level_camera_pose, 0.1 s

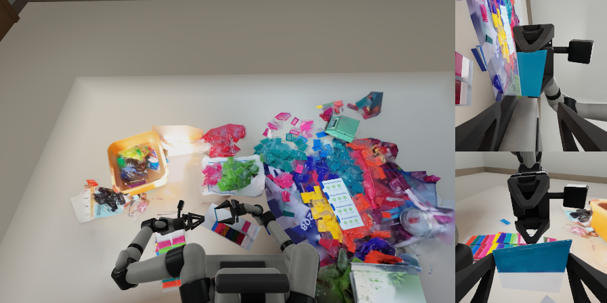R -64 1253 456, -97 4 -22, -23 -6 97, 66. L -141 1252 436, 97 5 22, 8 -99 -13, 52. Camera 1465, -1 83 55, 100 2 0
R484813364403504478477494597066 L465813359597505522508401487052

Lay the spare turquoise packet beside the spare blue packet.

R480813363403500476476493597061 L468813360597501524504401488054
